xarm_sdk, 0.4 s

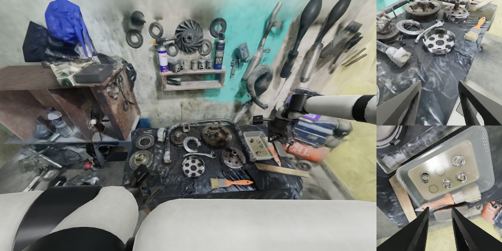R 515 -330 105, 0 1 -100, 94 -34 0, 33. L 308 187 74, 51 -72 -47, -81 -58 0, 55. Base. Camera 64 63 634, 71 1 -70, 1 -100 0
right.set_servo_cartesian([515.0, -329.7, 105.0, -179.9, -0.7, 69.9])
right.set_gripper_position(309)
left.set_servo_cartesian([308.3, 186.7, 73.9, 179.8, -61.7, -54.2])
left.set_gripper_position(523)
base.move(0.0, 0.0, 0.0)

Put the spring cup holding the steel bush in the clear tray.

right.set_servo_cartesian([506.5, -337.4, 109.0, -179.8, -0.5, 69.8])
right.set_gripper_position(307)
left.set_servo_cartesian([308.3, 186.7, 73.8, 179.9, -61.8, -54.3])
left.set_gripper_position(524)
